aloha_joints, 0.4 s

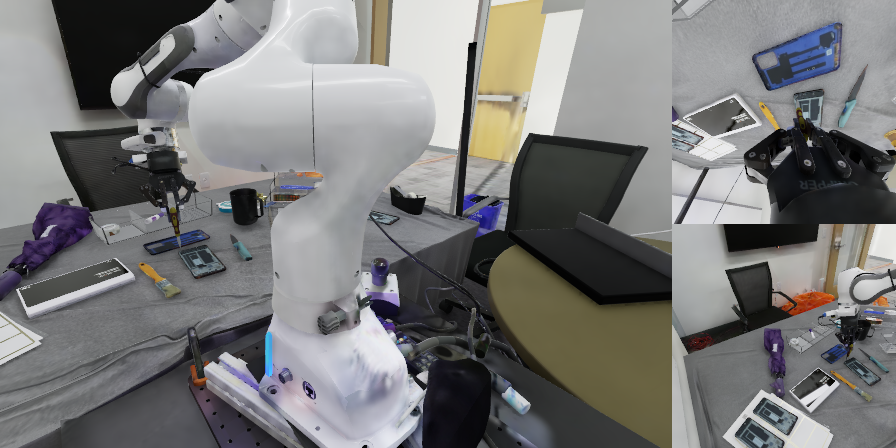R joints -37 51 47 -92 -30 106 -147, 591 27 107, -35 8 -93, -26 -97 2, 18. Camera -315 224 433, 72 -58 -38, -63 -78 0
[-0.638, 0.884, 0.821, -1.603, -0.524, 1.850, -2.571, 0.20]

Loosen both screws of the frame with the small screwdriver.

[-0.654, 0.876, 0.841, -1.601, -0.506, 1.822, -2.578, 0.00]
